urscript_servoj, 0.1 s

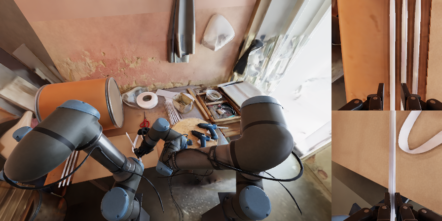R joints -20 -107 -117 -21 108 48, 259 247 123, -12 49 -86, 40 -78 -49, 11. L joints -15 -105 -113 -52 91 64, 260 776 74, 1 0 -100, 19 -98 1, 28. Camera -104 74 911, 69 0 -72, -1 -100 -1
servoj([-0.3522, -1.8664, -2.0347, -0.3692, 1.8878, 0.8385]) # right
rq_move(224) # right
servoj([-0.2622, -1.8370, -1.9675, -0.9031, 1.5902, 1.1168]) # left
rq_move(174) # left

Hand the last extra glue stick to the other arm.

servoj([-0.3525, -1.8664, -2.0349, -0.3692, 1.8891, 0.8385]) # right
rq_move(255) # right
servoj([-0.2649, -1.8297, -1.9783, -0.9174, 1.5745, 1.1131]) # left
